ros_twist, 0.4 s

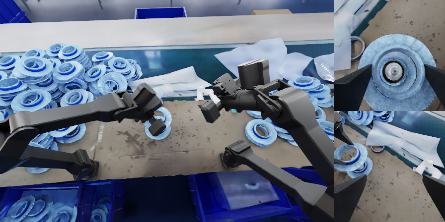R 187 -200 240, 55 43 -72, 61 -79 0, 85. L 189 7 126, 29 -46 -84, -85 -53 0, 74. Camera -98 -23 668, 50 -3 -87, -6 -100 0

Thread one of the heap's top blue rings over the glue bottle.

right_twist: {linear: {x: 0.000, y: 0.000, z: 0.000}, angular: {x: 0.00, y: 0.00, z: 0.00}}
right_gripper: {position: 0.085}
left_twist: {linear: {x: 0.001, y: 0.002, z: -0.060}, angular: {x: 0.00, y: 0.00, z: 0.00}}
left_gripper: {position: 0.061}
